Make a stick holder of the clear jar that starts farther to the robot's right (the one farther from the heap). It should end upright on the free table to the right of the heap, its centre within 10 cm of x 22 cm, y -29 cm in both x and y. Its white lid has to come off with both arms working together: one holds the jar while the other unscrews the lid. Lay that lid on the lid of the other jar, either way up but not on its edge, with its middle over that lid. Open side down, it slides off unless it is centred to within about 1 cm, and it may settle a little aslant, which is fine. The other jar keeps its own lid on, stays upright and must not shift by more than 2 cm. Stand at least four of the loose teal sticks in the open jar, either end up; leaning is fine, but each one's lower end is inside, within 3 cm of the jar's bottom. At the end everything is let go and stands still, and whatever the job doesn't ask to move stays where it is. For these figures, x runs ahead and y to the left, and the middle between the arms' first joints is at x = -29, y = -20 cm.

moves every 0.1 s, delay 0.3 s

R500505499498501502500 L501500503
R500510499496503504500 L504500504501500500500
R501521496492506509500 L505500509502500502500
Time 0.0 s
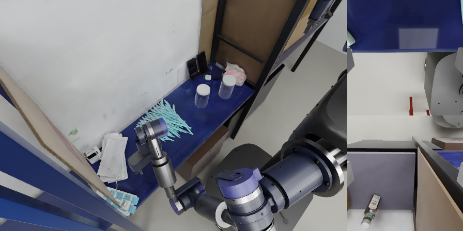C557 R675678497502600499430501429090e754631510 L471752338499600500570500571089e507738294

R501530494488509512500 L507500514503500503500
R499540491484511516500 L509499518504500503500
R499545490482512519500 L510498520504500503500
R498547488480512520500e458637446 L510498520504500503500
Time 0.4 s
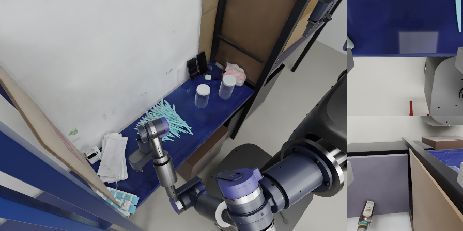C557 R675685496492599490426487434090e755651509 L471751342496600503570501571089e508738295

R499548488480513520500 L509499520504500504500
R497546487480516517500 L509499521504500504500
R496544486480517514500e508553419 L510499521504500504500
R492539484482519510500e514536422 L510499520504500504500
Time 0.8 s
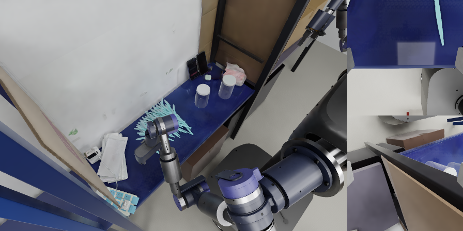C557 R676704492463587469425452455090e742709496 L474749351489599510570501571089e511739298

R490536482482521506500 L510499520504500503500
R486533481482522504500 L510498521504500503500
R483531479481523502500 L510498520504500504500
R483530480482524501500 L510499520504500504500
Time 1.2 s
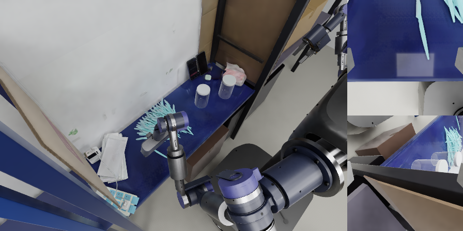C557 R675720487441570460428432487090e743731466 L477748360483597515570501571089e514740300

R483530480482524501500e490507425 L509499520504500503500
R482530480482523501500e488501424 L509499520504500503500
R483530479482523501500 L510499520504500504500e517503505
R483530479482523502500 L510499520504500504500e518503505
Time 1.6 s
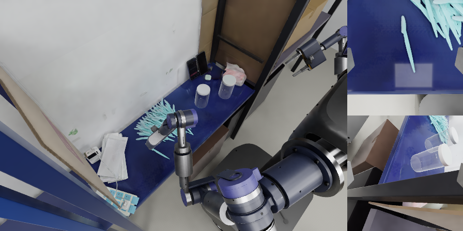C557 R668735478424556468436432536090e736741432 L480746370476594523570501571089e518740303

R482531479482523502500 L510499521505500503500
R480530479482524502500e493470426 L510499521505500503500
R479529480482524503500e488467431 L510500520504500504500
R471526480482522505500 L509500520504500504500
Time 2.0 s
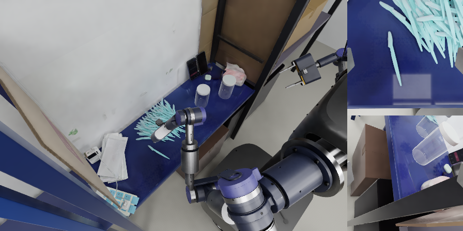C557 R662748469414548484456446572090e728738400 L483745380469590530570500571089e523741305

R464524482483522507500 L509499520504500503500
R455521483485522510500e540452460 L510499520504500503500
R451521484486521511500e535461473 L509499520504500504500
R451520491487520510500 L508500518503500503500
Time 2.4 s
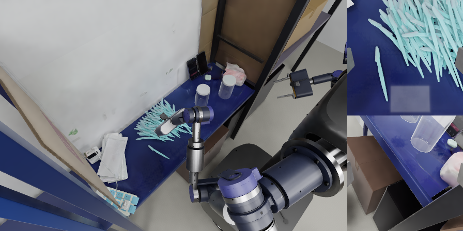C557 R652760460409542504489467594090e723725372 L486744390463586536570500571089e527742306

R447517499489520509500 L508500516503500503500
R447515512492518507500e494510505 L506500510
R447514521494517505500e487522513 L505502505501500500500
R451510524496515503500 L503502502e494499498
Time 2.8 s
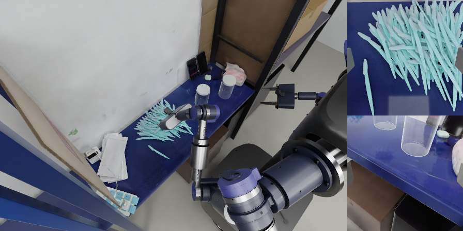C557 R632770456409532527525488596090e731712360 L489742399458581541570500571089e529742307

R458509522497512502500 L502502499e492499498
R470505515498508502500e487517513 L501502498
R481502510499505501500e495512511 L501502499
R489499504 L502502499
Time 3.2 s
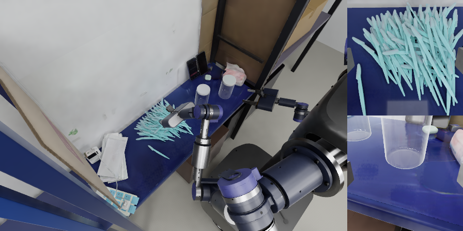C557 R612777464417530547548498588090e725718363 L491742401457579543571500571089e529742307

R494497500 L502502499
R497498500 L501501499
R497498500
R496498500
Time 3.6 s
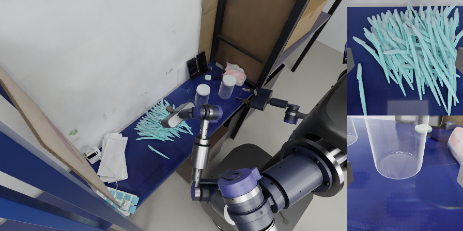C557 R606779468420530552555500584090e721722366 L491743401457580543570500571089e528742306

R497498500
hold
hold
hold
R495501501 L503500503500501500500
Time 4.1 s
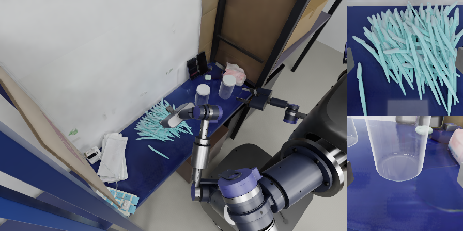C557 R605778468420530552554499584090e721722366 L491743401457580542570500571089e528742306

R491502503 L507501507500502500500
R483502506e507517523 L514501514500505501500
R476504509500499501500e508523531 L520500520500507501500
R477505511 L523500523499508500500
R479505511 L525499524499508500500
R485504508 L524499523500507500500e495494511
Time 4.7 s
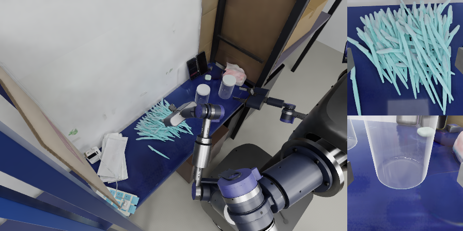C557 R600779470420529552554500584090e721726371 L495744405459580544573500568089e529741308

R491502505e499508513 L522500522500507500500e492494510
R496501503e503505510 L515500516500506500500
L510499510500504500500
L504500504
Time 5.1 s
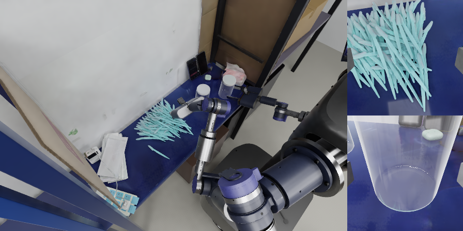C557 R592781473419529551554500584090e719732379 L506744415465580548581501558089e530739313

Le495499500
hold
hold
hold
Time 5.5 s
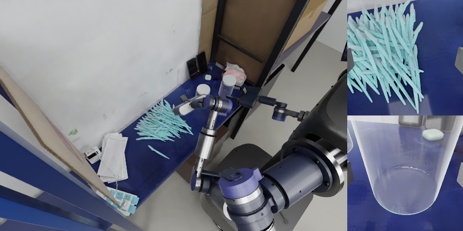C557 R592781474419529551553500585090e720734381 L509744419467580549584501555089e529738315

hold
R497501501
R495502503
R491503507
R487504509
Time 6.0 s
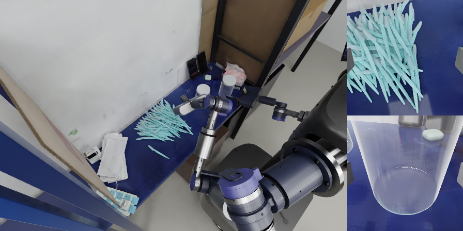C557 R591781474419529551553500585090e719734381 L509744419467580549584501554089e528738315

R486502509
R488501508e498510518
R491500506e500508515
R494500504
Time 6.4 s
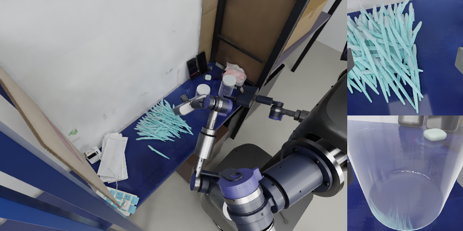C557 R587783477419529551554500584090e717736385 L509744419467580549584501554089e528738315

R497500502500500499495
R499500500500500499495
R500500500500500500491
R500499500500500500491
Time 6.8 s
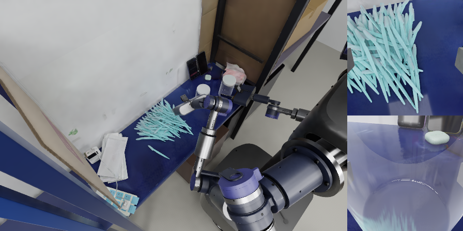C557 R584783479419529551554500584089e716739390 L509744419467580549584501554089e528738315

R500500500500500500491
R500500500500500500495e497499496
R500500500500500500495
R500500500500500500495
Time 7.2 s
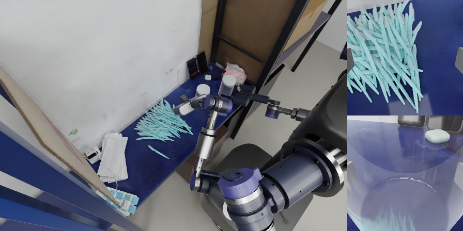C557 R584784479419530551554500584085e717739391 L509744419467580549584501554089e528738315

R500500500500500500506
hold
hold
R499496498 L502499501501503500500
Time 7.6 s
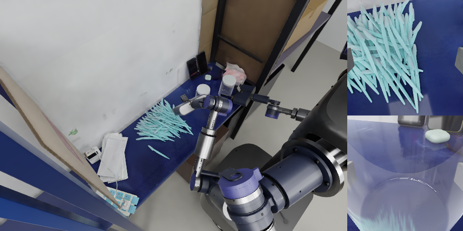C557 R584784479419530551553500584085e717740391 L509744419467580549584501554089e528738315

R498491497 L505499501501506500500
R495488487500498500500 L510499502501513500500
R492487477500496500500 L514497503502519499500
R488492464500493500500 L517497503503523499500
R484498454500491500500 L519496504503527499500
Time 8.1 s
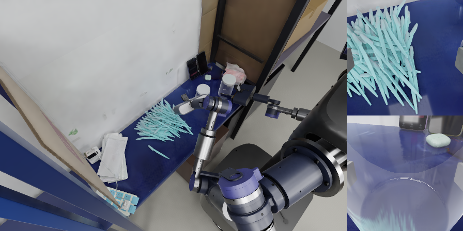C557 R583781478419530551553500585085e718740391 L511743420471579553588500548089e526738314

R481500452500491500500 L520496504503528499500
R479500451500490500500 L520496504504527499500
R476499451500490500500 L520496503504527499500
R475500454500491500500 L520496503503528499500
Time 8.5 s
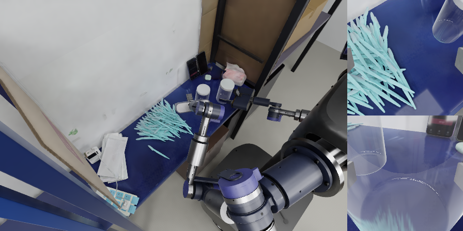C557 R577777462414529542544500590084e722740393 L520742421494578563599498512089e519738308

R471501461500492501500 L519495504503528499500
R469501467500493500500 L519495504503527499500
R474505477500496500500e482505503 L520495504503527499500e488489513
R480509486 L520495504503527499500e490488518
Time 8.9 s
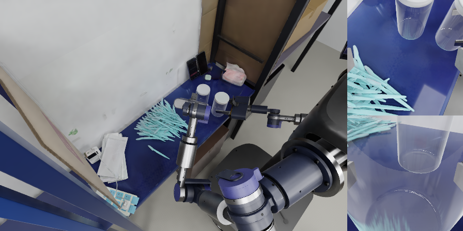C557 R567778442409529530531500595084e720740394 L529741423522575563595498469089e510736305

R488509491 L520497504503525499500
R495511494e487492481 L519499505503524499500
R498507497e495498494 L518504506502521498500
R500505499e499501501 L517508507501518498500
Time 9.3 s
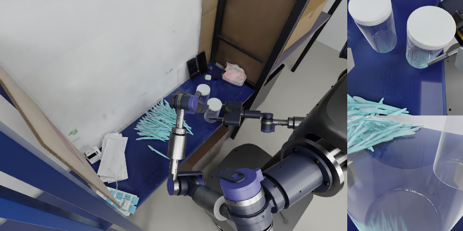C557 R556779432407528524525498597084e712741391 L537739424547572551574500433089e504730311

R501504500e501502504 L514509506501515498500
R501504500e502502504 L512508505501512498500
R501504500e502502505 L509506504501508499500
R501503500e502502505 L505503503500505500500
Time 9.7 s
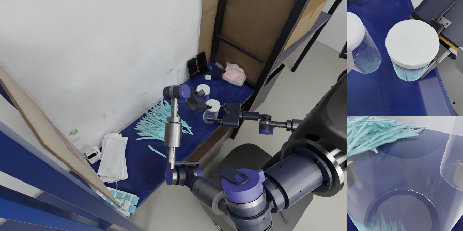C557 R554780431407526524525498597084e708738385 L544742427562569537551500414089e502725319

R501503500e503502505 L502501501
R501504500e503502505
R501504500e503502505
R501503500e503502505
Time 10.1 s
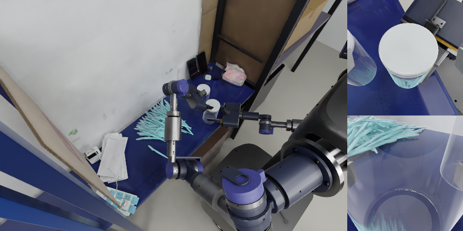C557 R554780431407526524525498597084e708738385 L547744428567568530541500409089e503723324

R502503500e503502505
R502503500e503502505
R501504500e503502505
R501504500e502502505
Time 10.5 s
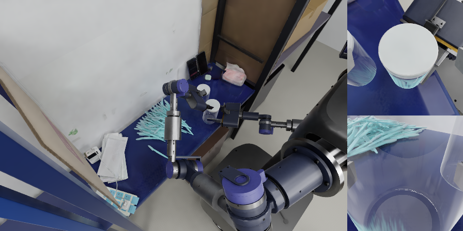C557 R554780431407526524525498597084e708738385 L547744428567568530541500409089e503722324

R502503501e503503506 L502503500
R501503501e503503507 L503506500
R501504500e503503506 L507511501
R502504500e503503505 L510516502
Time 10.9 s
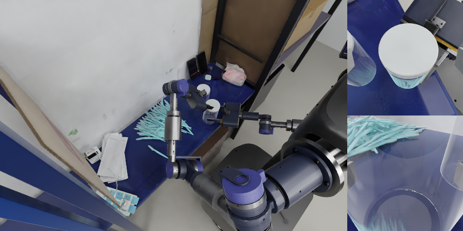C557 R554780431407526524525498597084e708738385 L547744428567568530541500409089e503722324

R501503500e503503506 L512517502
R501503500e503503506 L512516503
R502503500e503503506 L511514503
R501503500e503503506 L511512504
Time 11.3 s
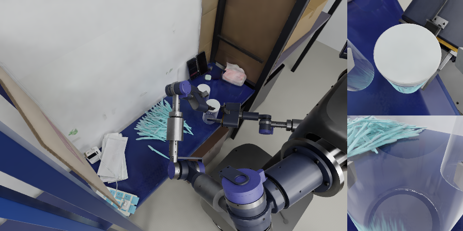C557 R554780431407526524525498597084e708738385 L551749429567568530540501408089e505724324

R501504500e503503506 L509510503
R502504501e503503506 L507507503
R502503500e503503507 L505505502
R501503500e503503506 L503503501
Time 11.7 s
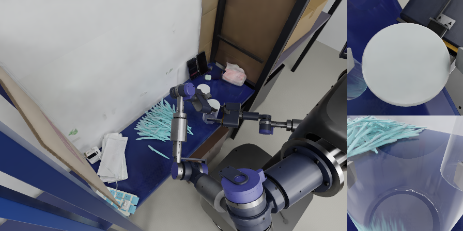C557 R554780431407526524525498597084e708738385 L556754431567568530540501408089e508726324

R501504501e503503506 L501501500500500499495
R502504500e503503506 L500500500500500499495
R501503500e503503506 L500500500500500500491
R501503500e503503506 L500501500500500500495
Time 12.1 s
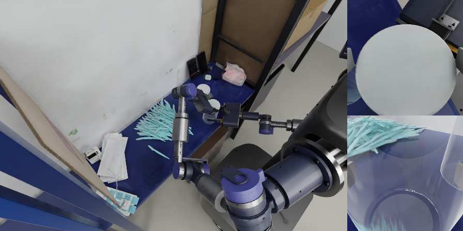C557 R554780431407526524525498597084e708738385 L557756431567568530540501408088e509726325

R502503500e503503506 L500500500500500500491
R501503501e503503506 L500500500500500500495
R501504501e503503506 L500500500500500500495
R502504500e503503506 L500500500500500500495
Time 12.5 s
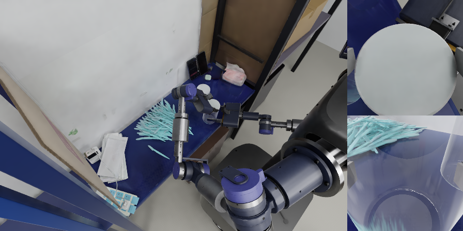C557 R554780431407526524525498597084e708738385 L557756431567568530540501408086e510726324

R501503500e503503506 L500500500500500500506
R501503500e503503506
R502504500e503503506
R501503501e503503506
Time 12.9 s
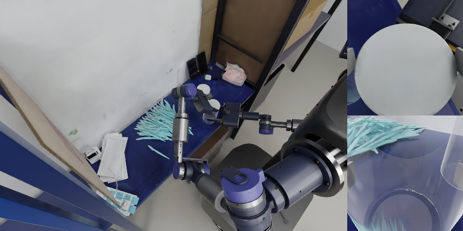C557 R554780431407526524525498597084e708738385 L557756431567568530540501408086e510726324

R501503501e503503507
R502504500e503503506
R502503500e503503505
R501503500e503503506
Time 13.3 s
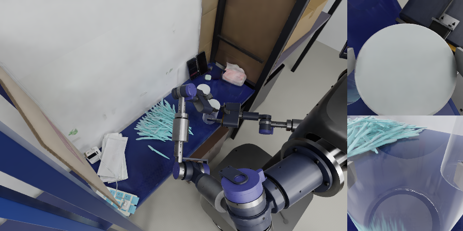C557 R554780431407526524525498597084e708738385 L557756431567568530540501408086e510726324

R501504500e503503506
R501504501e503503506 L500500500500497500500
R501503501e503503507 L500500500500495500500
R502503500e503503506 L500501500500489500500
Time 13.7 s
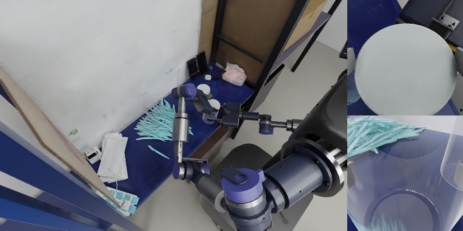C557 R554780431407526524525498597084e708738385 L557756431567568530540501408086e510727324

R502504500e503503506 L499501500500484500500
R501504500e503503506 L499503499500479500500
R501503500e503503506 L499501500500475500500
R502503500e503503507 L499501500500473501500
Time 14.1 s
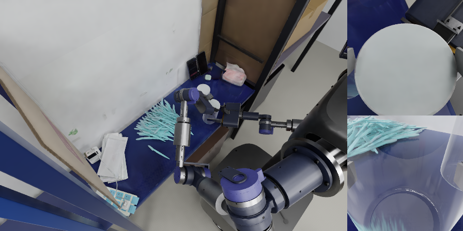C557 R554780431407526524525498597084e708738385 L557756432563568538551501414086e512730319

R502504501e503503506 L499502500500472501500
R501504501e503503507 L499501500501472500500
R501503500e503503506 L499501500501472500500
R501503500e503503506 L500501499500472500500
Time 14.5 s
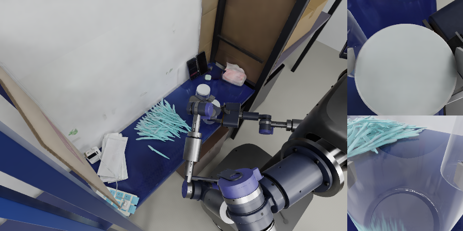C557 R554780431407526524525499597084e708738385 L557756432543568559580501440086e521739307

R501504500e503503506 L500500499500472500500
R502503500e503503506 L501499500500472501500
R502503500e504503507 L501499500500472501500e532499501
R501504501e503503507 L502498499500472500500e521496508
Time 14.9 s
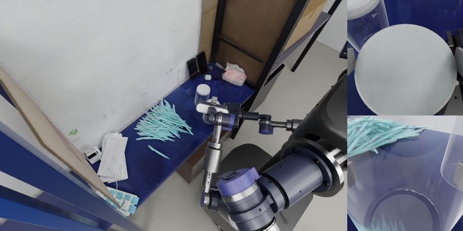C557 R554780431407526524525499597084e708738385 L556756433514567572598501480086e540745300

R501504501e503503507 L499497499500472501500
R502503500e503503506 L502495500500473500500
R502503500e503503506 L501493500500475500500e516490525
R501504500e503503506 L502490500500484500500e495492526
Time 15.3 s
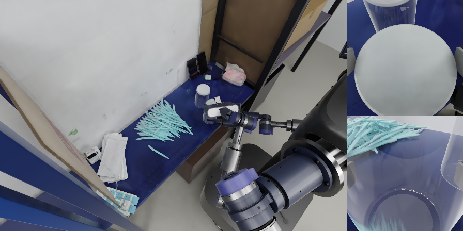C557 R554780431407526524525499597084e708738385 L555756432482567572597500524086e556745301

R501503501e503503506 L501488501500491501500
R501503500e503503507 L500491501500496500500
R501504500e503503506 L501494500e480498511
R501503501e503503506 L500497500e479500509
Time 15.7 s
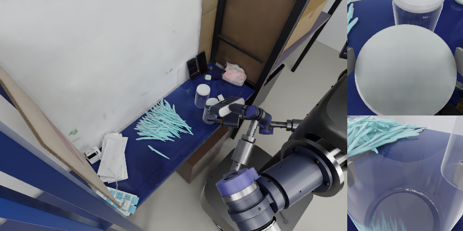C557 R554780431407526524525498597084e708738385 L555753432462567563586500551086e563742309

R502503501e504503507 L498500501
R502503500e503503506
R501503500e503503506
R501503501e503503506
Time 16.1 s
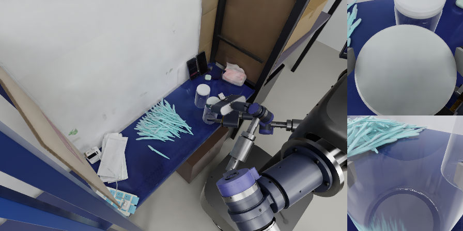C557 R554780431407526524525499597084e708738385 L555750432460567562584500554086e559740313

R502503501e503503506
R501503500e503503506
R501503500e502503506
R501503500e503503506
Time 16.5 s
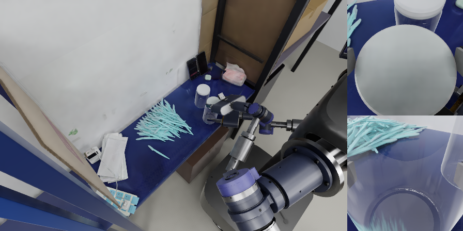C557 R554780431407526524525499597084e708738385 L555750432460567562584500554086e559740313

R501503501e503503506
R502503501e504503507 L499498504
R502502500e504503507 L497495507
Re504503507 L493493515e477492522
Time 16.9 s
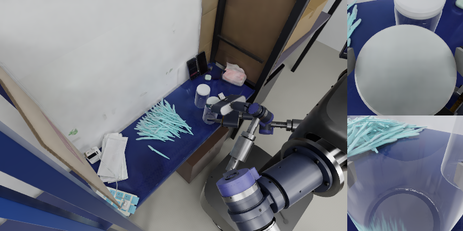C557 R554780431407527524525499597084e708738385 L555750432460567562584500554086e559740314

R501502501e504504508 L491490522e468488531
R501501500e504504508 L486491529
Re504504508 L485495534
Re504504508 L485498535e475481530
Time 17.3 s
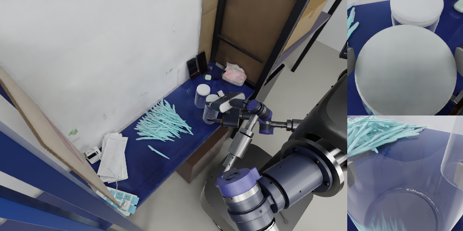C557 R554780431407527524525499597084e708738385 L554749437460568562584500554086e555738319

R501502501e504504508 L485500536e469479531
R501502501e504504508 L487503530
Re504504508 L489505524
Re503503507 L493507516e483488513
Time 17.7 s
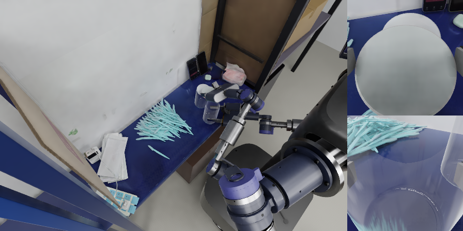C557 R555780431407527524525499597084e708738385 L548748451460568562584500554086e546732330

Re503503507 L496508510e480489510
Re503503507 L497507506
Re503503507 L498506502
Re503503507 L499505500e488495503
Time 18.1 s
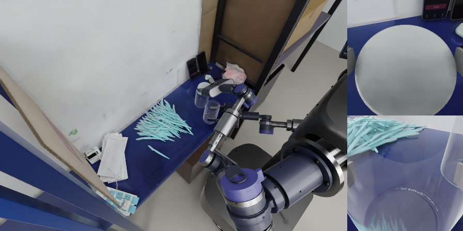C557 R555780431407527524525499597084e708739386 L544750460460568562584500554086e539726337

Re503503507 L500503500e485493505
Re503503507
Re503503507
Re503503507
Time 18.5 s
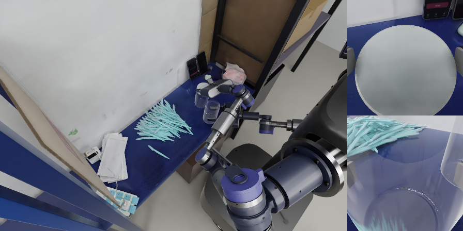C557 R555780431407527524525499597084e708739386 L543753461460567562584500554086e535724338

Re504503507
Re503503507
Re504503507
R501502500e504503507
Re504503507
Re503503507 L500501500500500500514
Re503503507
Re503503507
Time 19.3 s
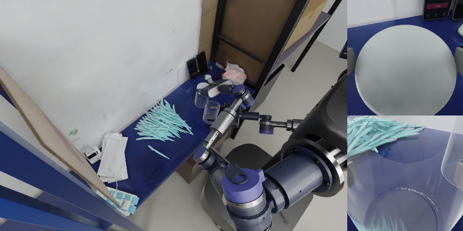C557 R555780431407527524525499597084e708739386 L543753461460567562584500554086e533723339

Re503503507
Re503503507
Re503503507
Re503503507 L501498498
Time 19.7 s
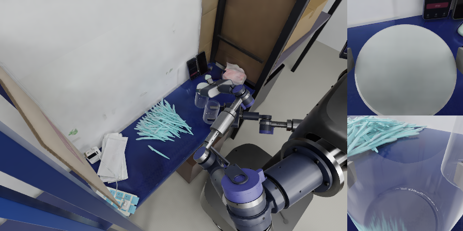C557 R555780431407527524525499597084e708739386 L543753461460567562584500554089e533723339

Re503503507 L501496497
R501502500e503503507 L504492494
Re503503507 L505488491e490494504
Re503504507 L499487487500499500500e484493503
R501502501e503504507 L493487483500498500500
R501502501e503504507 L480493478499496499495
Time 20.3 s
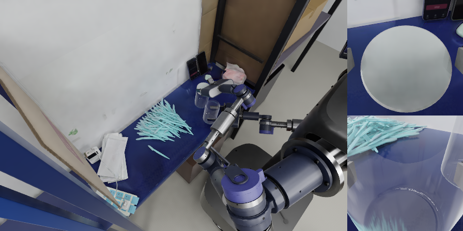C557 R555780431407527524525499597084e708739386 L544751459460568562584500554089e532723339

Re503503507 L469498475498494499495
Re503503507 L460505472497493498491e475505484
Re503503507 L456511470497493498491e472506479
Re503503507 L455516470497492498491
